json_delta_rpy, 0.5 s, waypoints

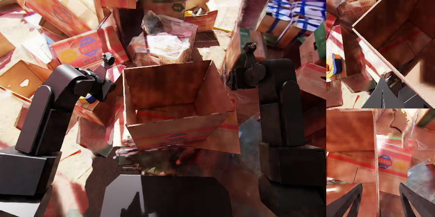R 589 -243 658, 52 8 -85, 15 -99 0, 59. L 546 214 655, 51 -26 -82, -57 -82 -9, 0. Base. Camera 218 24 1073, 51 1 -86, 2 -100 1

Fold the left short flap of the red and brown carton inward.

{"right": {"position": {"x": 38.2, "y": 8.9, "z": -18.5}, "rotation": {"roll": -0.1, "pitch": 0.1, "yaw": 1.9}, "grip": 0.60}, "left": {"position": {"x": 3.0, "y": 6.2, "z": -9.2}, "rotation": {"roll": -0.8, "pitch": 0.3, "yaw": 0.4}}, "base": {"forward": -0.1, "left": 0.0, "turn_left": 0.0}}
